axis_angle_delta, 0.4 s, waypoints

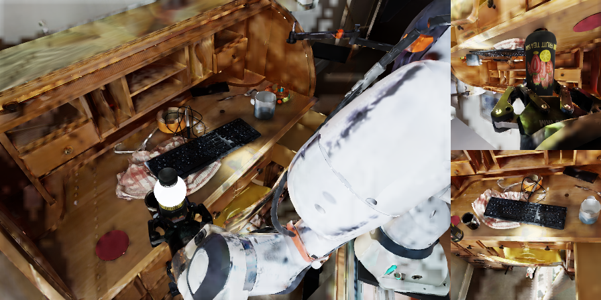R 541 126 178, 65 -72 -25, 75 66 4, 67. Camera 297 453 750, 22 -68 -70, -95 -32 0

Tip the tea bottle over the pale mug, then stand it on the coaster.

position: 1.0 2.9 -1.0; rotation: -0.25 0.52 0.81 4.4; gripper: 2.7
